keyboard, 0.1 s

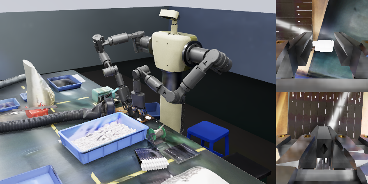R -52 846 1852, 31 92 -23, -58 -1 -81, 0. L 15 826 1744, 9 98 20, 79 6 -62, 34. Camera 878, 0 34 94, 100 0 0

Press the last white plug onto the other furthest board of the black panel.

L> f1 x3
